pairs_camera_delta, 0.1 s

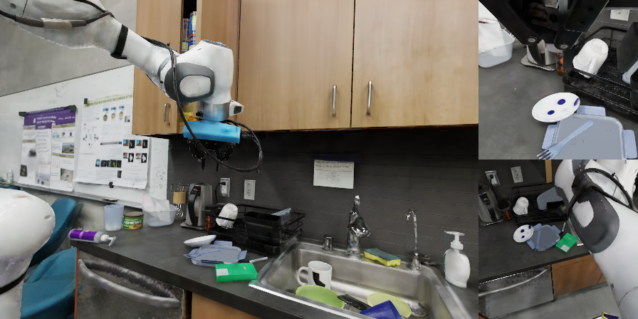R -89 20 714, -11 83 54, 99 11 4, 40. Camera 504, 4 -100 0

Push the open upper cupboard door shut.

position x=+10 y=-75 z=+0 rotation rx=+10.8 ry=-9.7 rz=+0.6 grip=-24
